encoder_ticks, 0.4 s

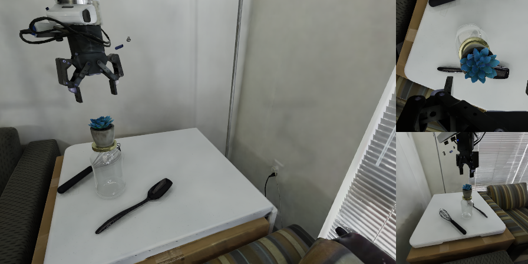R joints 17 25 -3 -97 -3 122 113, 648 150 303, 1 -6 -100, 99 -13 2, 88. Camera 329 -352 486, 77 46 -44, 54 -84 5
2237,2334,2016,945,2010,3435,3334,88

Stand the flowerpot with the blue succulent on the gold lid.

2237,2330,2017,940,2010,3436,3333,88
